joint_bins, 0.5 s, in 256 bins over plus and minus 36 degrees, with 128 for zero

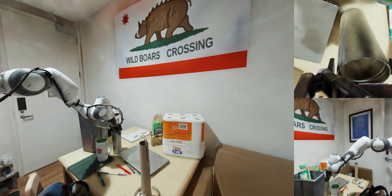R joints 15 39 -1 -93 0 154 -1, 760 196 168, 35 9 -93, -25 97 0, 88. Camera 230 -627 566, 74 66 -11, 66 -75 -2

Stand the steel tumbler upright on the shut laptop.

128 128 128 128 128 128 128 255
